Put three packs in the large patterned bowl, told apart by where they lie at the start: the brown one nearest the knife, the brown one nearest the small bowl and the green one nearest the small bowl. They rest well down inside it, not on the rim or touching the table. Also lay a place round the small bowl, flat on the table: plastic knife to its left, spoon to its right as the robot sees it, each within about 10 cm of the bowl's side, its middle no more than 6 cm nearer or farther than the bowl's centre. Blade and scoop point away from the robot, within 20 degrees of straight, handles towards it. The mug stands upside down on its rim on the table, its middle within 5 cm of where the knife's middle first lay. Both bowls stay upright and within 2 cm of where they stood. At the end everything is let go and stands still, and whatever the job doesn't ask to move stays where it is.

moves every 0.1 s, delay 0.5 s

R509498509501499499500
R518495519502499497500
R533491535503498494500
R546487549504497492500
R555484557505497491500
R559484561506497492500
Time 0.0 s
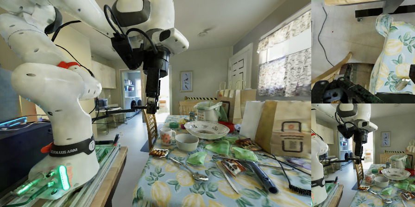C505 R495517320488598486502515599088e388418341

R561484561506497492500
R562485561506498492500
R561486560506498492500
R559486559507498493500
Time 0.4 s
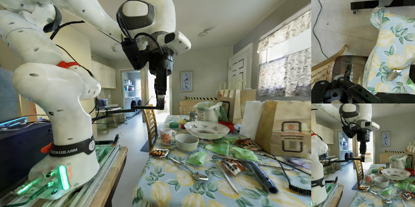C505 R503515329494599488499512599088e390417340

R553488553506498494500
R547489546505498494500
R537492536504499496500
R529493528504500497500
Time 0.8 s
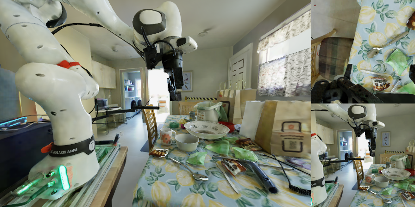C505 R518510346505600493496507600088e400413339

R519495519503501498500
R513496512503501499500
R508497508
R506497507
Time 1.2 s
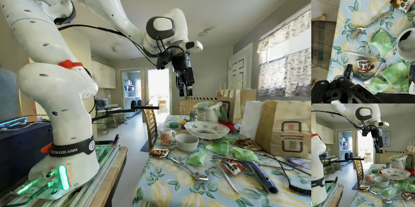C505 R532507361512599498492503600088e410411339

R505497506
R505497506
R504498505
R503499504
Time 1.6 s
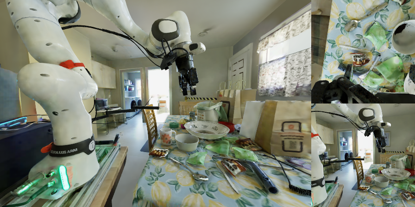C505 R537506365513599499492502600088e414410340

R502500503
hold
hold
hold
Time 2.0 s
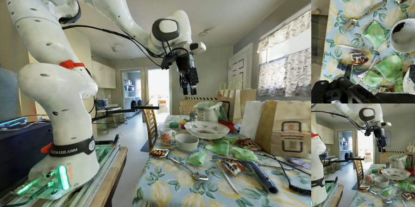C505 R537506366513599501492500600088e415410340

hold
hold
R507512497500506500500
R514524495500513501500
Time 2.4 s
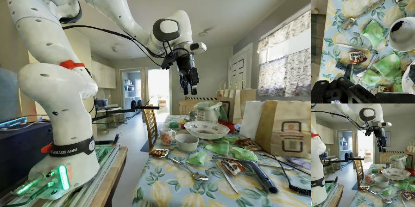C505 R538506367513599501493500600088e416410340

R526544491501522502500
R535560487501529503500
R543571483500533504500
R548575482500536505500
R550576482500537505500
R552575483501537505500
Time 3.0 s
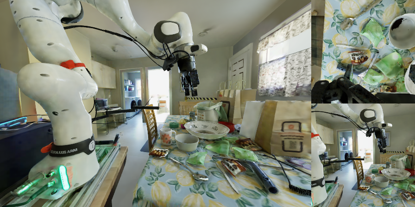C505 R540508367514599502501498600088e419410341

R552575483501537505500
R553574483501537505500
R552573482500536505500
R552572481500536505500
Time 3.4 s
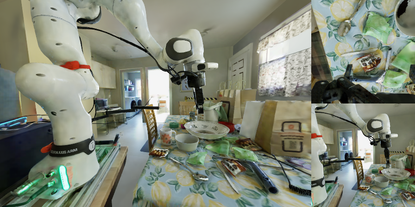C505 R550528364510599500535496594088e438411343

R547564483499531504500
R542557486499527503500
R533542490499520502500
R525530493499515501500
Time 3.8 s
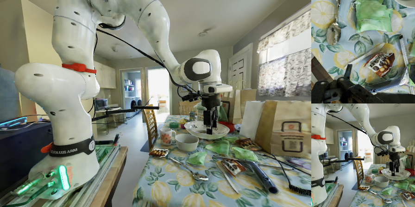C505 R563550361505600501568496573088e462420343

R517516495499509501500
R510506496499505501500
R505500496
R501498495
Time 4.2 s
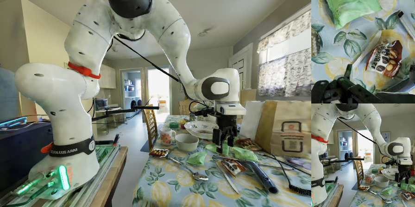C505 R574567357501600501587499550088e479431343

R499498495
R497499495
R497499496
R497499497
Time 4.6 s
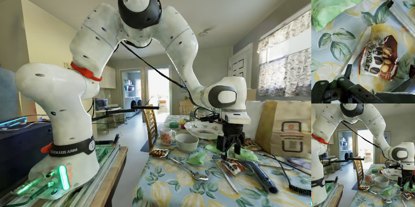C505 R580575356500600501592499539088e486439344

R497499498
R498499499
hold
hold
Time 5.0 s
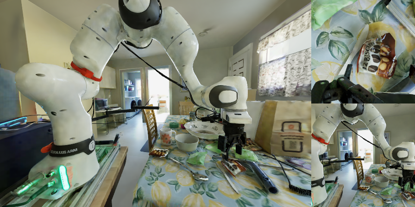C505 R581575356501600501593499538088e486439344

hold
hold
R501509503500501499500
R503518505500502500500
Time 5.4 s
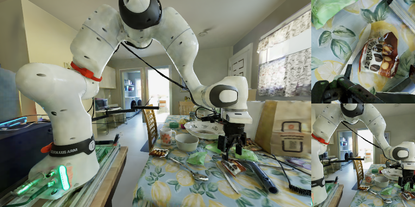C505 R580575355499600500593501537088e486439344

R503527505
R505532504
R506532502
R508530501500502497500
R509525501500501496500
R509521501500501496500
R508515501500501497500
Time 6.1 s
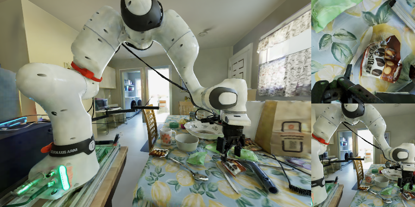C505 R579577356498600500593502537088e487440345

R508509501500501497500
R508506501500501497460
R507504501500501497460
R506504501500501497460
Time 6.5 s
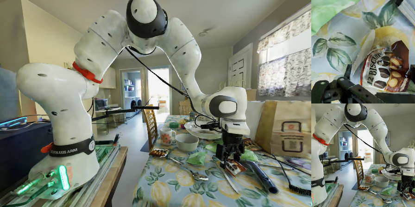C505 R579586356497600500593503537088e490445346

R506504501500501497460
R505504501500501497460
R503505501500501498460
R501505501500500499460
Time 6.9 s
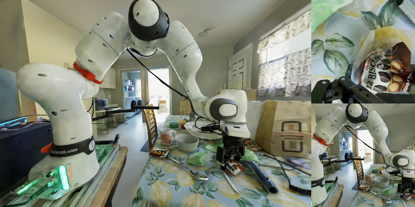C505 R579588356497600499593503537080e492447346

R500505500500500499460
R500504500
R499504500
R499504500
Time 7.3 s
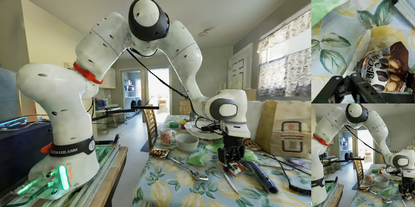C505 R581588356499600500593501536061e492447346

R498504500
R498504500
R498504500
R498504500
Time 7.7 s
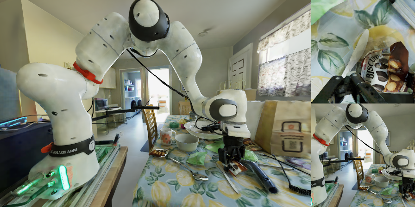C505 R581588357500600500594500535061e492447346

R498503500
R498503500
R498503500
R498503500
R498503500
R498503500
R498503500
R498503500
R498503500
R498503500
R498490500
R498477500
R499458502501498498490
R499439503502497496490
R499423511503496494490
R496415519504495493490
R497428540506493492490
R499444558506492492490
R503466572506492492490
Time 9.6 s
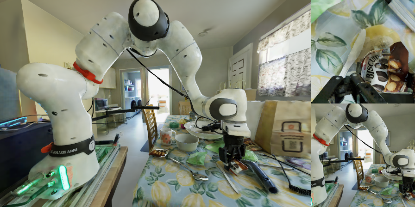C505 R582587357501600500594499535061e491447346

R508481580506492491490
R513489582506494491490
R519491582506495491490
R525492581505495491490
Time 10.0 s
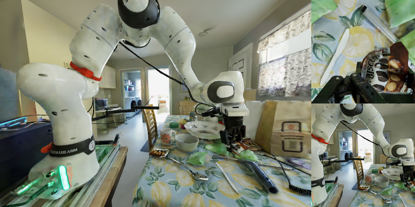C505 R588566364511599503592488538061e484437347

R529492581505495491490
R532492581505495490490
R533493580505495490490
R535493580504495489490
